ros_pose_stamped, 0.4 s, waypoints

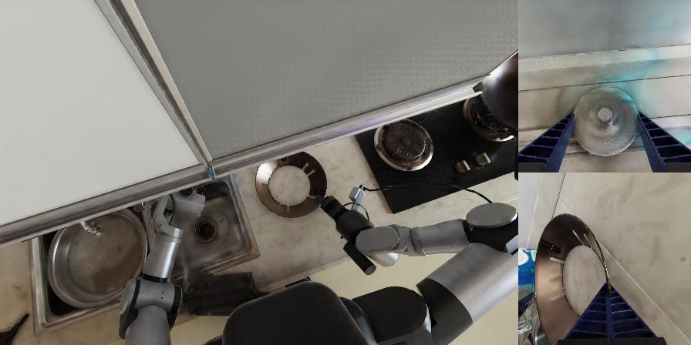R 321 -292 41, 75 7 -65, -54 -51 -67, 2. L 600 130 16, 71 -5 -70, -8 -100 0, 77. Camera 200 -23 967, 28 -10 -95, -32 -95 0
right_pose: {position: {x: 0.3205, y: -0.2918, z: 0.0410}, orientation: {x: -0.796, y: 0.438, z: -0.346, w: 0.232}}
right_gripper: {position: 0.0020}
left_pose: {position: {x: 0.6004, y: 0.1297, z: 0.0164}, orientation: {x: 0.923, y: -0.038, z: 0.384, w: 0.014}}
left_gripper: {position: 0.0771}

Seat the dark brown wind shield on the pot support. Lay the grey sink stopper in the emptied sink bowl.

right_pose: {position: {x: 0.3246, y: -0.2978, z: 0.0654}, orientation: {x: -0.796, y: 0.439, z: -0.346, w: 0.231}}
right_gripper: {position: 0.0000}
left_pose: {position: {x: 0.6008, y: 0.1299, z: 0.0166}, orientation: {x: 0.924, y: -0.041, z: 0.381, w: 0.018}}
left_gripper: {position: 0.0596}
